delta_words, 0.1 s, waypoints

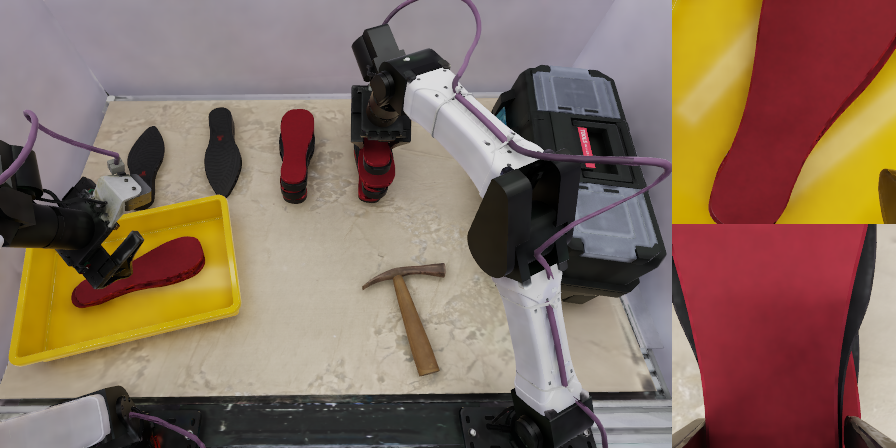R 82 576 512, -1 86 52, 100 1 0, 56. L -376 571 268, 20 90 39, 71 13 -69, 89. Camera 694, 0 87 49, 100 0 0

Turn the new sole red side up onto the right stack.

R right 4 down 5 near 5 tipnear 1 cw 1 tipright 1 close 39 L left 24 down 21 near 24 tipnear 10 cw 13 tipleft 4 open 1
